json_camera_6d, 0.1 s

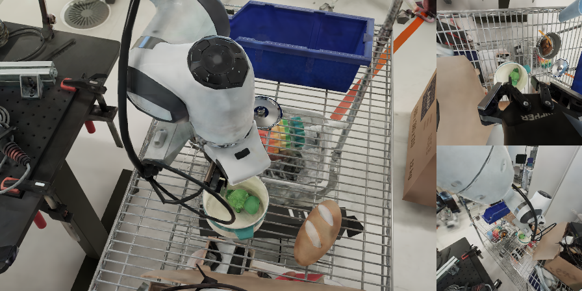R 15 49 823, 5 42 91, 30 -87 39, 53. Camera 823, 0 -56 -83
{"arm": {"position": [0.015, 0.049, 0.823], "rotation": [-0.953, -0.255, 0.165, 0.301, -0.872, 0.387], "gripper": 0.053}}

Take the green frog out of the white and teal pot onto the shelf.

{"arm": {"position": [0.029, 0.064, 0.824], "rotation": [-0.942, -0.281, 0.186, 0.331, -0.871, 0.363], "gripper": 0.053}}
